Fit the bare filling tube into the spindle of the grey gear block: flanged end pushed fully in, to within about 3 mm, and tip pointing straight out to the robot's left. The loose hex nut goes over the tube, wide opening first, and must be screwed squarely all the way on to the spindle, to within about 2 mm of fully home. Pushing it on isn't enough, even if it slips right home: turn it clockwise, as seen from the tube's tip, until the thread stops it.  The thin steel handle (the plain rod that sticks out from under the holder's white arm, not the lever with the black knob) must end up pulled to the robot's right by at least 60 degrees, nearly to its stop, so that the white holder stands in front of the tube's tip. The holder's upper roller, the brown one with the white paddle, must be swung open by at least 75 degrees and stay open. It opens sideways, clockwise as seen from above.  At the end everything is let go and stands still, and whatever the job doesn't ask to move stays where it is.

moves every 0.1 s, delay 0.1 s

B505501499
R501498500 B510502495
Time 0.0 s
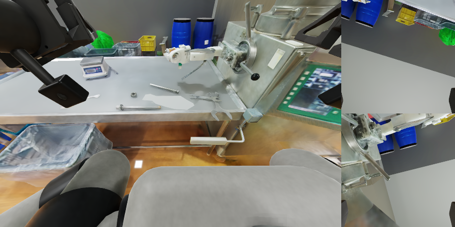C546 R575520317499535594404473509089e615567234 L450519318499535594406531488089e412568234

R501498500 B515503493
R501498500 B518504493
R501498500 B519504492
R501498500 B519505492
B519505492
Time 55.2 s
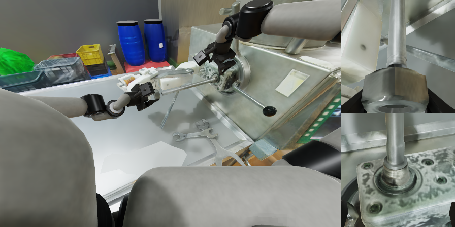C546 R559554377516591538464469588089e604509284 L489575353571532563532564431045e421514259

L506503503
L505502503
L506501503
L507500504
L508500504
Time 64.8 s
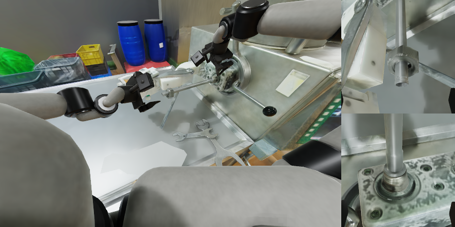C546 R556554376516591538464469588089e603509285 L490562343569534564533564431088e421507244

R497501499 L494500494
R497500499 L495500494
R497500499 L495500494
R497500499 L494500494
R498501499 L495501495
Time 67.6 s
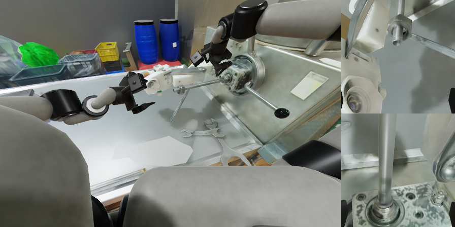C546 R547556376516591538463469588089e595510286 L478563339569535564532564431088e416507238

B490502518
B490502518
B490502518
B490502519
B490502519
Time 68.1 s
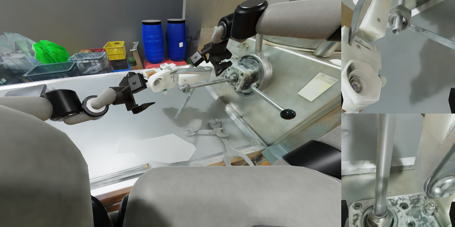C546 R548558378516591538463469588089e596512289 L479565341568535564532564431088e417509240

B490502519
B490501519
B490501518
B490501518
B490502518
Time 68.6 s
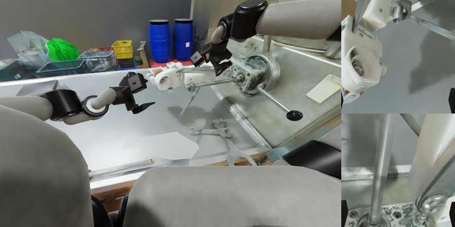C546 R548560373516591538463469588089e596514283 L479567336569535564532564431088e417511235

B490502519
B491502519
B491502519
B491502518
B490502518
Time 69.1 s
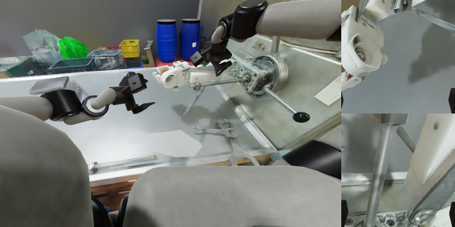C546 R547559375516591538462469587089e596513286 L478566338568535564533564431088e417510236

B490502518
B490501518
B490501519
B490501519
B490502519
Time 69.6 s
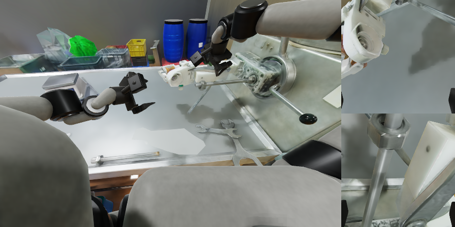C546 R550556375516591538463469588089e598511286 L481564339569535564532564431088e418508237

B490502519
B490502518
B493502513
B495501507
hold
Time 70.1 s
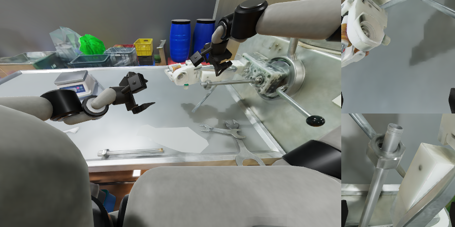C546 R551552380516591538464469588089e599506290 L482559344569535563532564430088e419503243

hold
hold
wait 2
R501502497504503505500
R503504495508507510500
R506507494509509514500
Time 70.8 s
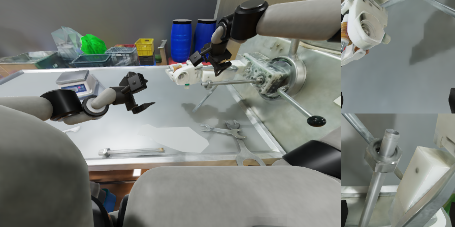C546 R549556375513590542466464587089e599512285 L481563339569535564532564431088e418508238

R509513495508510514500
R506522496508509513490
R504528498508509513490
R504536501507509512483
R504538503506508511489e506521500
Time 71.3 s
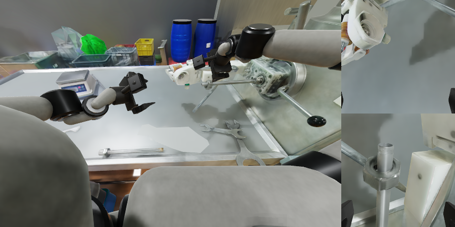C546 R550563374500583556489445583077e607523282 L481563339569535564532564431088e418508238

R502527502503504506494e502505500
R503519504
R501509511
R502510508
R501515506e495492505
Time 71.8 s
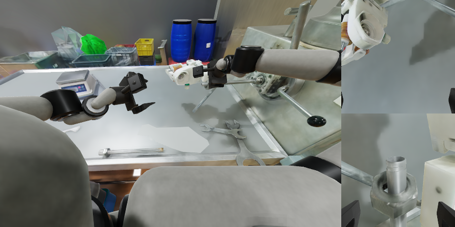C546 R551573375497581559498441581067e608527282 L481563339569535564532564431088e418508238

R501513508e494488506
R499508508
R497500506
R501503505
R501507505e495491504
